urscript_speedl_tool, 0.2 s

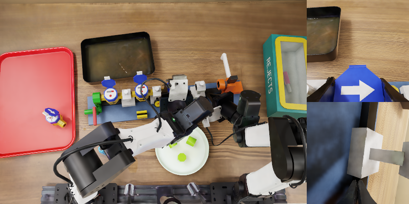R 204 879 313, -46 55 70, -19 -83 53, 3. L 65 802 315, -10 49 87, 99 1 11, 44. Camera 906, 0 95 31, 100 0 0

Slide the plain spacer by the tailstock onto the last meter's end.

speedl(in_tool([0.046, 0.003, 0.014, 0.01, 0.10, -0.08]), a=5) # right
rq_move(252) # right
speedl(in_tool([0.003, -0.004, 0.005, 0.03, -0.05, -0.05]), a=5) # left
rq_move(166) # left
